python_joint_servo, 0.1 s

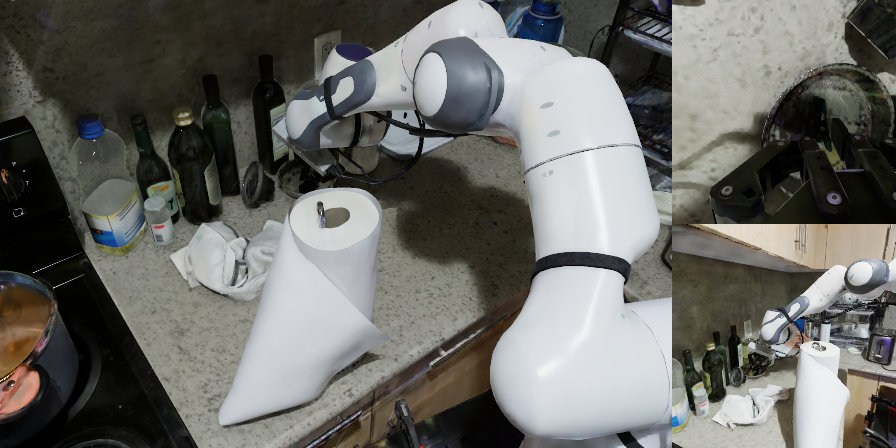R joints -15 55 15 -85 -2 152 58, 772 -8 25, 25 18 -95, 86 40 30, 22. Camera -165 379 846, 66 -32 -69, -44 -90 0
arm.servo_j([-0.267, 0.952, 0.267, -1.476, -0.039, 2.658, 1.006])
arm.gripper.move(0.022)

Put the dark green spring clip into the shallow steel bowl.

arm.servo_j([-0.247, 0.955, 0.247, -1.472, -0.045, 2.674, 1.017])
arm.gripper.move(0.036)
